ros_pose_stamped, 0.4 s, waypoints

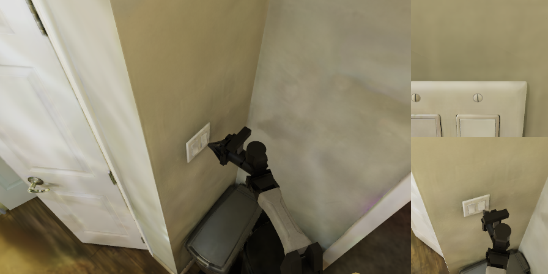R 638 71 323, 87 50 0, 50 -87 0, 0. Camera 61 311 1188, 57 -22 -79, -36 -93 0
pose: {position: {x: 0.6379, y: 0.0713, z: 0.3235}, orientation: {x: -0.684, y: -0.181, z: -0.683, w: 0.183}}
gripper: {position: 0.0000}

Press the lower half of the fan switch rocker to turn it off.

pose: {position: {x: 0.6517, y: 0.0782, z: 0.3125}, orientation: {x: -0.695, y: -0.172, z: -0.675, w: 0.179}}
